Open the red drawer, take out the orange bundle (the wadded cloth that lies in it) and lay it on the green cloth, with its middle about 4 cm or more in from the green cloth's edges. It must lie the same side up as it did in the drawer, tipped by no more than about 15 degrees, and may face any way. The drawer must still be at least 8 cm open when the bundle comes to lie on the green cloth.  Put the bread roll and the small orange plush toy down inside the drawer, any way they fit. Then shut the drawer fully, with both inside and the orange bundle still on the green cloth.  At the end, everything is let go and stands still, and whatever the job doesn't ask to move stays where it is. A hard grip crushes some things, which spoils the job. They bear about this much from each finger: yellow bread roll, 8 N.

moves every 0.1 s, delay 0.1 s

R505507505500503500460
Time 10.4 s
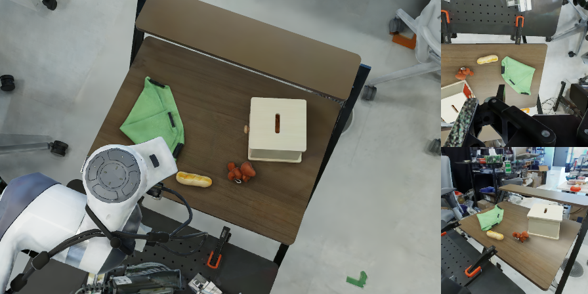C572 R452744313487596523406481529088e423672184

R511514510499507499460
R518525518499511499461
R524533522498515499470
R527537523497516498480
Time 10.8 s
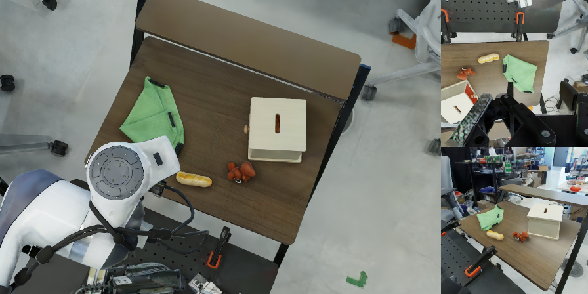C572 R454746316488596524408480534062e424670187

R528538524496517498489
R529538525496517497500
R529539526497517497500
R522528520497513498500
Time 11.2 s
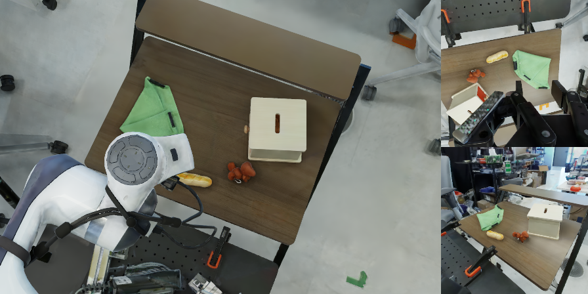C572 R461757323493597523414482548046e425664198

R523528520497513498500
R524527522497514498500
R528530526498516497500
R522524520498512498500
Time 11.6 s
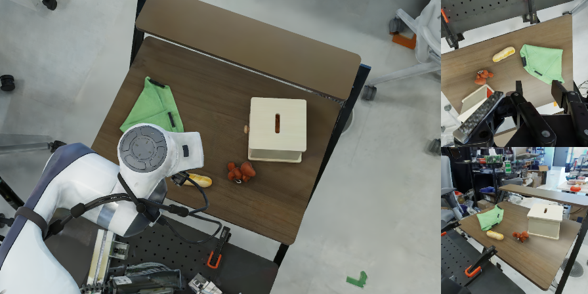C572 R467765328497598522421484559046e428659211

R523527521497513498500
R525529523497514498500
R528532526497516497500
R522526521497512498500
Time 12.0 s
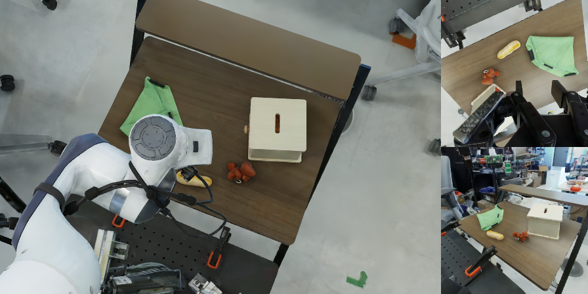C572 R473773333501598520429486569046e431656223

R523528522497512498500
R525529524498514498500
R528532527498516498500
R521526521498512498500
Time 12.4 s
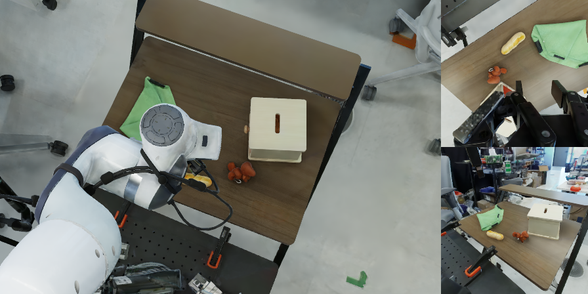C572 R479781339505598517438489578046e437656236

R521528523498512499500
R523530525498513499500
R526533528498515498500
R521526522499512499500
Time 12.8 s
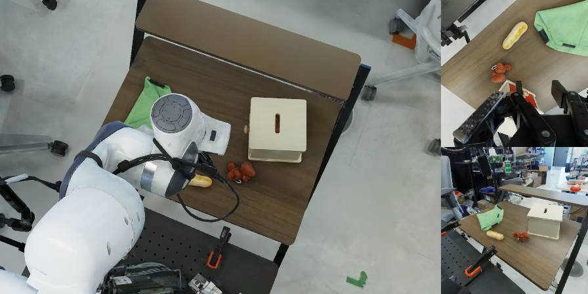C572 R485789345508599514448492585046e444657247

R521529524499513499500
R522530524499514499500
R526533527499516498500
R522527521499512499500
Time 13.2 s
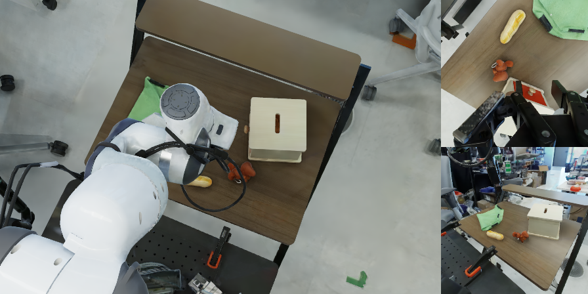C572 R490797350511599511460494591046e451661257

R523529522499512499500
R524531524499513499500
R526534527498515498500
R520527522499512498500
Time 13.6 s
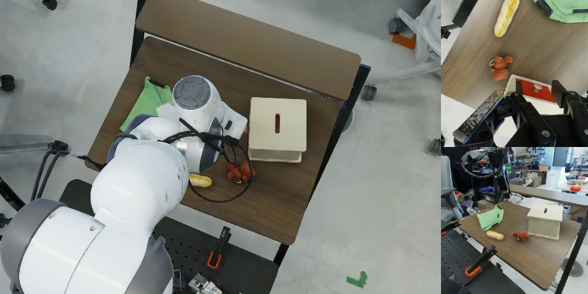C572 R497805356513599509472495596046e457666266

R520529523498512498500
R522531523498513498500
R524531524497514498500
R521527519497512498500
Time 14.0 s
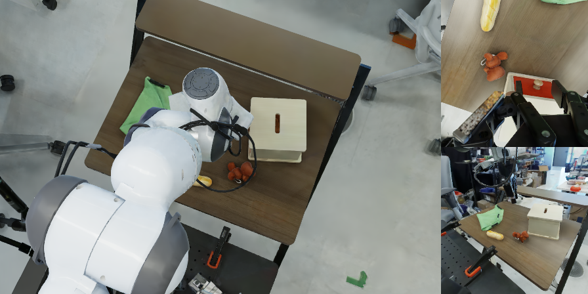C572 R502813362514599507484496599046e461673275

R519525517496511498500
R517521514496510498500
R515518512497509498500
R514515510497508498500
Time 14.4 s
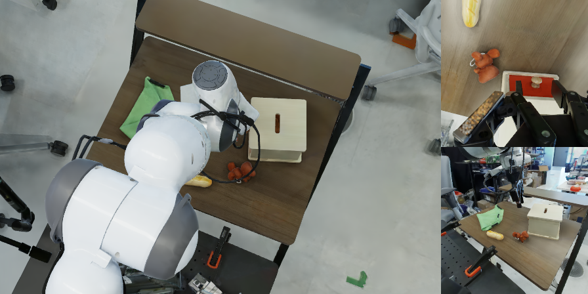C572 R506820367515599504493497600046e464679282

R512513507497507498500
R510511505497506499500
R507508503497504499500
R506507502497504499500
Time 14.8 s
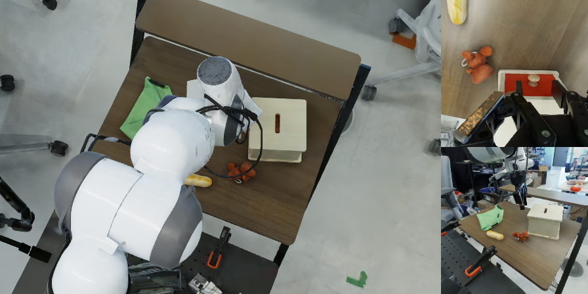C572 R510824371517599503499497600046e465684287

R505507501497504499500
R505507501497505499500
R505507501497505499500
R504505500497504500500
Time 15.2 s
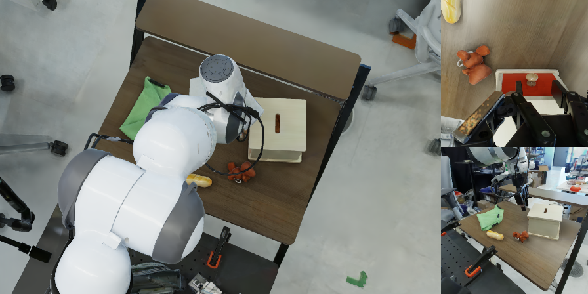C572 R511826372517598502502498600046e466686288

R503504499497503500500
R502502498497502500500
R501501497497502500500
R500501496498502500500
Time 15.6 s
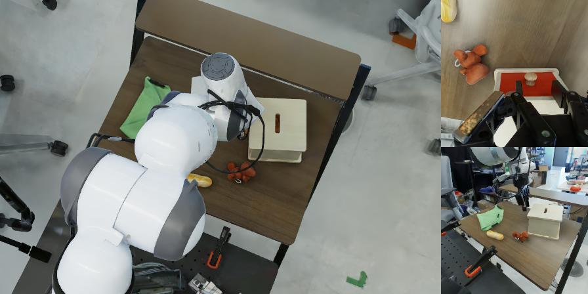C572 R512827373518598501503498600046e466688289

R500501496
R499501496
R499500497
hold
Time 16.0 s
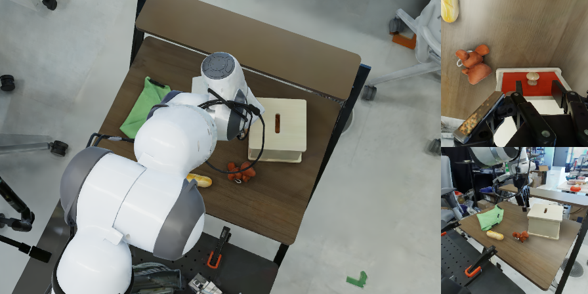C572 R512827372518598500504500600046e466688290

hold
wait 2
R502509501
R505518503
R506526504
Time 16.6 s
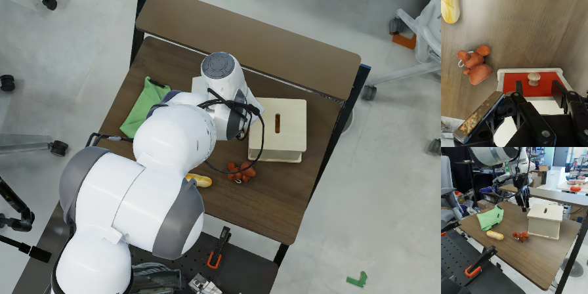C572 R512827372518598499505500600046e465688290

R507529505
R507528507
R506524508
R506519509
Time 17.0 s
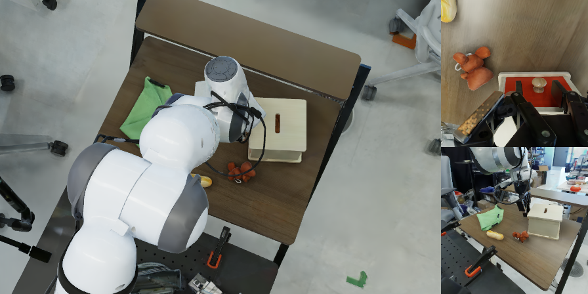C572 R514834371517598497505503600046e467693293

R505515508
R504513508
R503512507
R503512506
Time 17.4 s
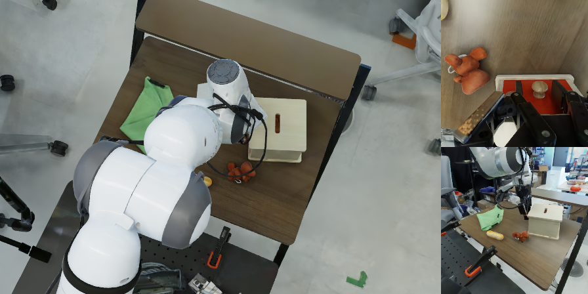C572 R515838371517598496506503600046e468696295

R502512506
R502509506
R502506506
R501504506
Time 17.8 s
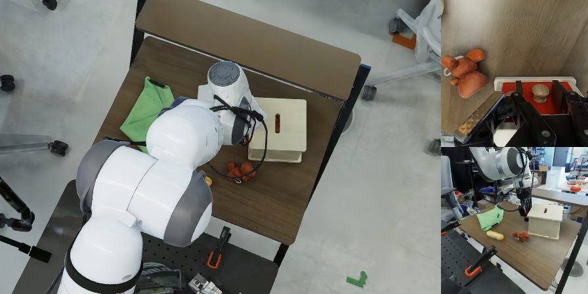C572 R515841372517598496505503600046e468698296

R501503505
R500502504
R500502502
hold
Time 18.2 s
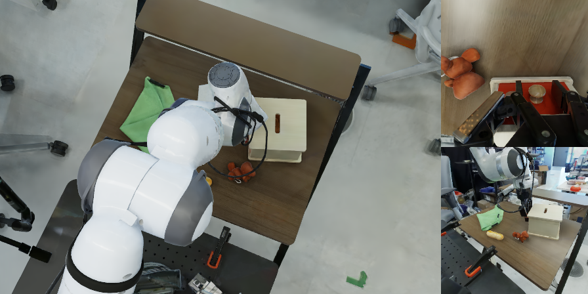C572 R515842373518598499505500600046e468699296

hold
hold
R500499499499500500460
R500499499499500500460
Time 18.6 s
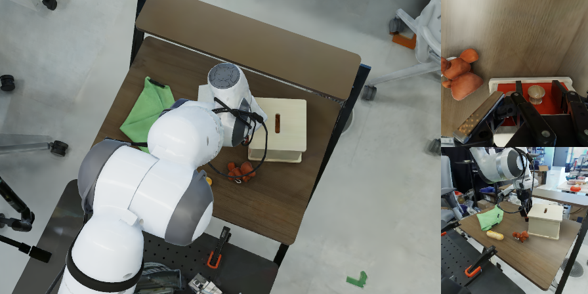C572 R515842373518598499505500600044e469699296

R500499499499500500460
R500499499499500500467
R500500499499500500476
R500500499499500500477
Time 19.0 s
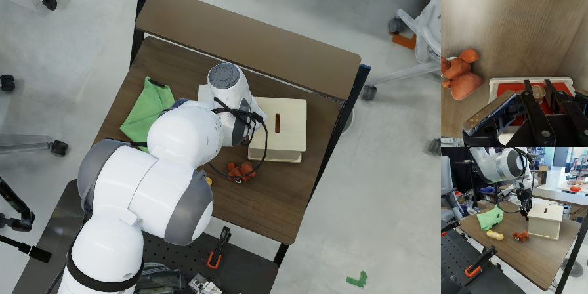C572 R515842373518598499505500600024e468699296

R500499499499500500477
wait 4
R490500499
R481500500
R467500500
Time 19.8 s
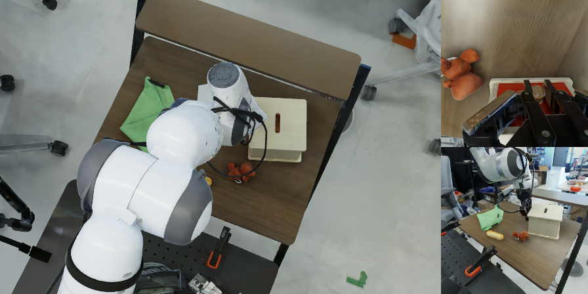C572 R515842373518598499505500600024e468699296

R455500500
R447499498
R444499497
R458499495
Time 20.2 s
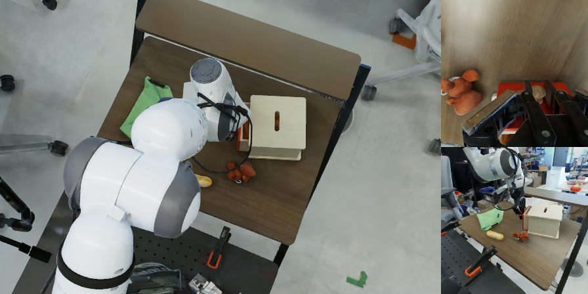C572 R504842375518598498504501600024e463698298

R462499494
R465499494
R469499494
R472499493
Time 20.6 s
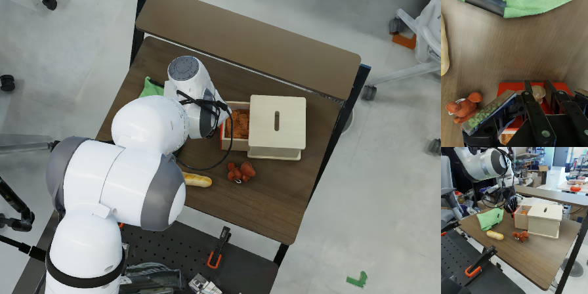C572 R494842376518598497504502600024e457696299

R481499493
R489499492
R495499492
R497499492
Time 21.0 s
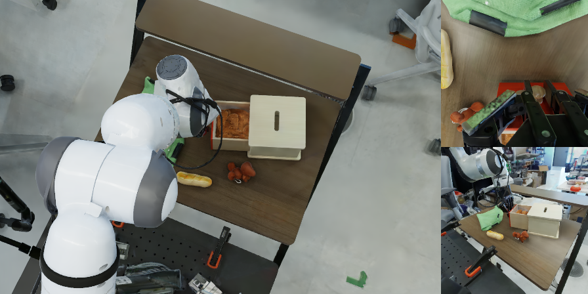C572 R488842376518598497504502600024e454695299

R497499492
R497499492
R497499493502501501521
R498499495502501501521
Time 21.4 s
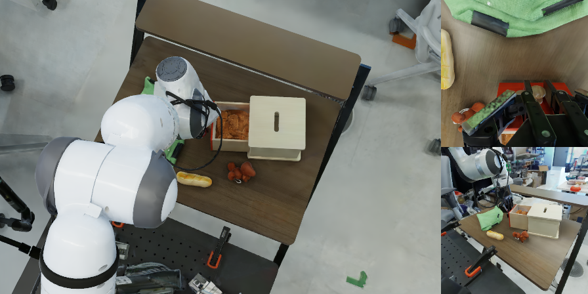C572 R487842375518598497504502600024e454695299

R499498497502501500521
R500497501501500500512
R501497504
R502497505
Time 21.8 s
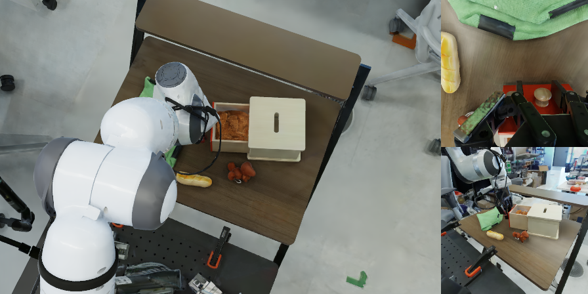C572 R487842373517598498505501600044e454693298

R501498504
R501500503
R501501502
R501501502
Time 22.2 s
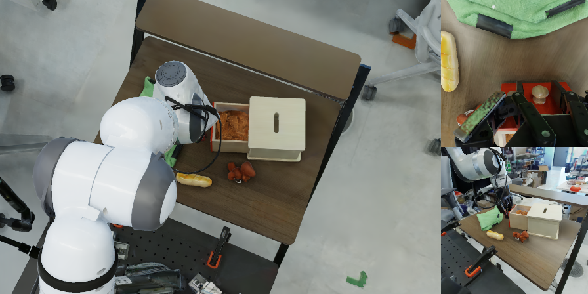C572 R487841374518598499505500600043e454693298

R501501502
R501502502
R500490501
R499478501
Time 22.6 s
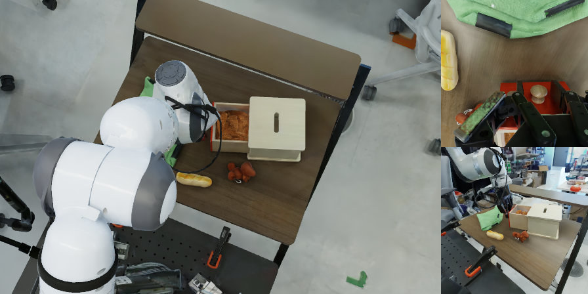C572 R487841374518598499505500600043e454693298

R497457500
R495439498
R510438495499500505512
R524445490499500509512
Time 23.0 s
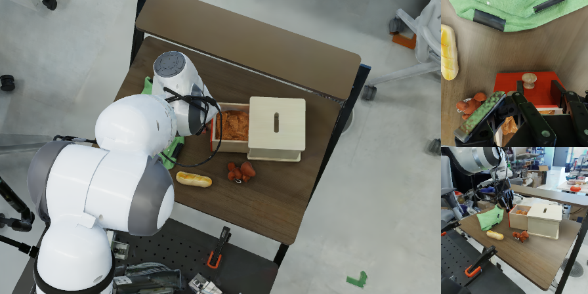C572 R488831377519598500505499600045e454688294

R534468486499500512509
R535489486499499512500
R527503490499499510500
R517509496500499509500
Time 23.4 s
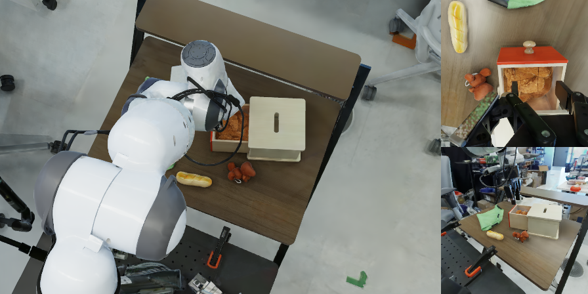C572 R499820374511599500505500600056e460682287

R509511501500499508500
R503510504500499507500
R502509505499500506500
R502509504499500505500
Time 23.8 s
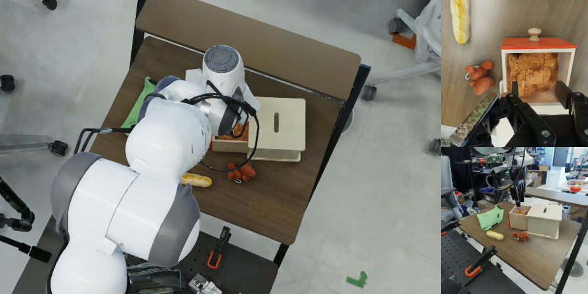C572 R505821372506600500505500600056e464683286

R503508504500500505500
R504508504500500505500
R505508503500500506500
R505508503500500505500
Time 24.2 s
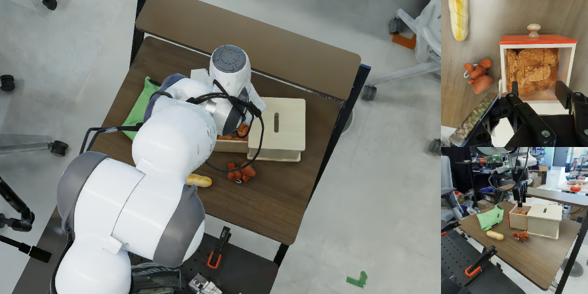C572 R507822373505600500505500600056e466685287

R502507503500500505500
R498507503500500504500
R495506503499500504500
R494506503499500504500
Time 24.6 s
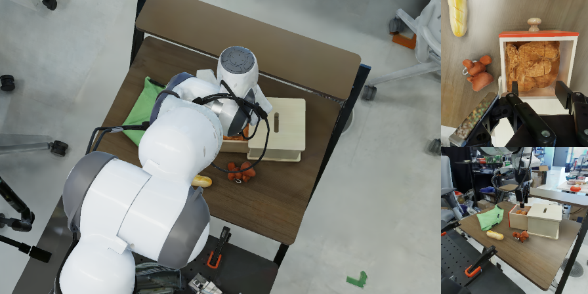C572 R509822372503600500505500600056e468686287

R494505503500500503500
R495505503500500503500
R497505503
R498504502
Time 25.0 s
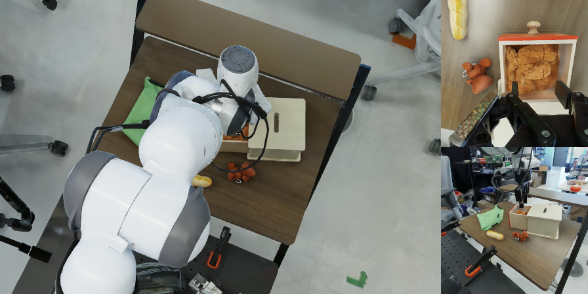C572 R508823373501600500505500600056e468686287

R499502501
hold
hold
hold
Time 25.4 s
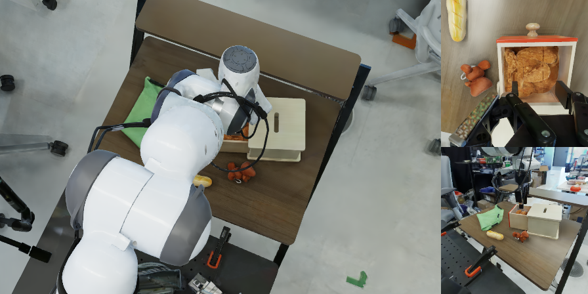C572 R508824373500600500505500600056e468687288

hold
R502507501
R503513503
R504517505
R505518505
R505517505
R505515505
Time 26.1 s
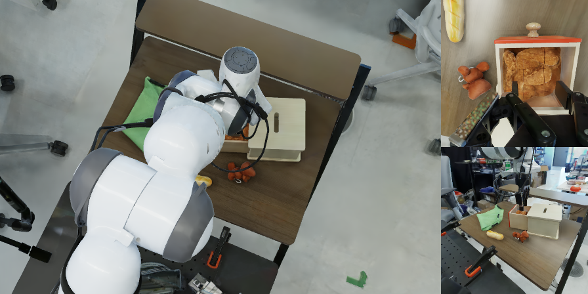C572 R508827374499600499505501600056e469690289

R504513504
R505512504
R505512504
R505511504
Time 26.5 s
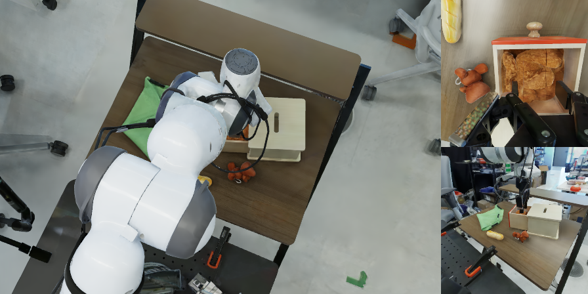C572 R508831374499600498505502600056e470692291

R505509504
R505506504
R505504504502499498500
R505502504502499498500
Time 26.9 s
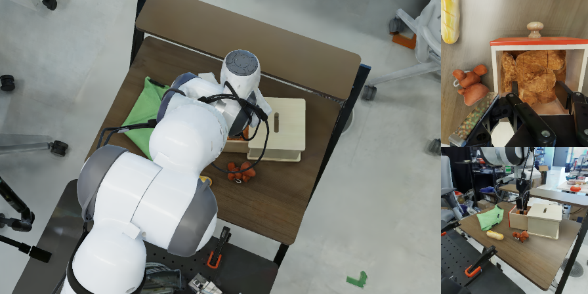C572 R508833374498600497505503600056e470693292

R505502504502500498500
R504502503
R503502501
R502502500
